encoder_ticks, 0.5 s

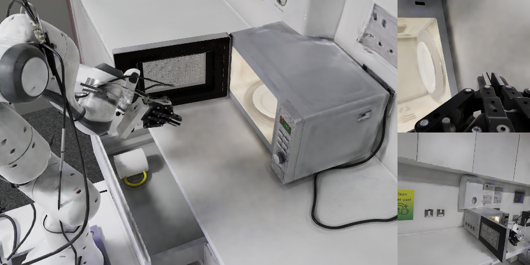R joints 26 -20 19 -161 -82 139 42, 389 208 91, 78 -25 -57, -54 18 -82, 8. Camera 1 -807 1080, 30 66 -69, 91 -41 0
2348,1816,2266,222,1119,3625,2524,8

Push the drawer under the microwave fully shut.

2419,1736,2278,174,1264,3568,2468,0
